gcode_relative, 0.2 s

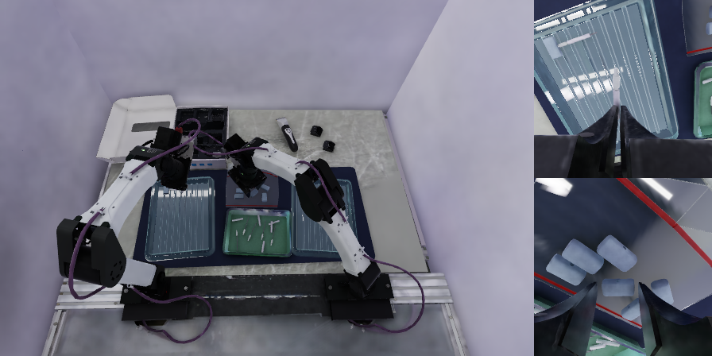R 340 24 26, 15 12 -98, 64 -77 0, 43. L 289 237 148, 40 -10 -91, -23 -97 1, 4. Camera -177 2 965, 52 -3 -86, -2 -100 3

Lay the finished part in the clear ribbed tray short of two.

T1 G91 G1 X0.3 Y-0.2 Z0.0 A0.0 B0.0 C0.1 S43.1
T2 G91 G1 X0.0 Y0.0 Z0.0 A0.0 B0.0 C0.0 S0.0
